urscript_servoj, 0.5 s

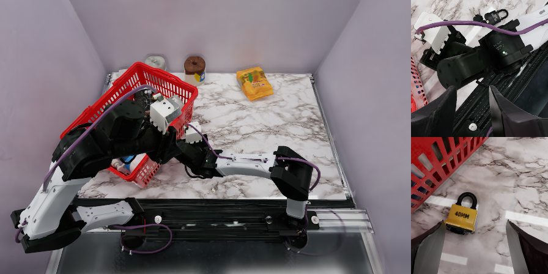R joints 68 109 74 -11 44 36, 267 88 100, 82 20 -53, 24 -97 1, 70. L joints -50 61 99 -72 5 -8, 136 118 381, 47 -68 -57, -75 -65 16, 37. Camera -147 38 932, 49 -1 -87, 0 -100 1
servoj([1.1850, 1.8984, 1.2838, -0.1965, 0.7681, 0.6205]) # right
rq_move(84) # right
servoj([-0.8811, 1.0672, 1.7318, -1.2617, 0.0805, -0.1472]) # left
rq_move(165) # left

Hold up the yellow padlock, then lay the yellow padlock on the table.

servoj([1.1960, 1.9916, 1.3602, -0.2525, 0.8304, 0.7106]) # right
rq_move(85) # right
